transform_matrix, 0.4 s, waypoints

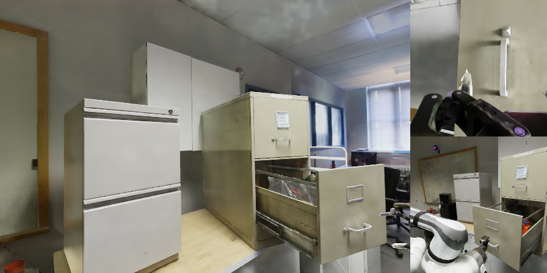R 231 -331 237, 94 15 -31, 32 -7 94, 88. Camera 39 519 536, 81 -58 2, -58 -81 -2
matrix: -0.116 0.325 0.939 0.231 0.987 -0.071 0.146 -0.331 0.115 0.943 -0.312 0.237; gripper: 0.088

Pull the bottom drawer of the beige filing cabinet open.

matrix: -0.147 0.330 0.932 0.225 0.979 -0.087 0.185 -0.319 0.142 0.940 -0.311 0.241; gripper: 0.087
